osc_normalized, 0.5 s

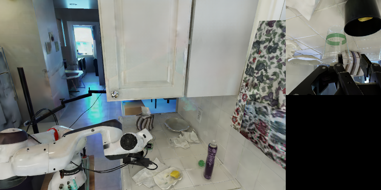R 421 -115 136, 39 67 -64, -87 50 0, 35. Camera 173 -894 769, 29 89 -35, 95 -31 0

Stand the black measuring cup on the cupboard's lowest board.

[0.046, 0.065, -0.347, 0.000, 0.000, 0.000, 0.18]
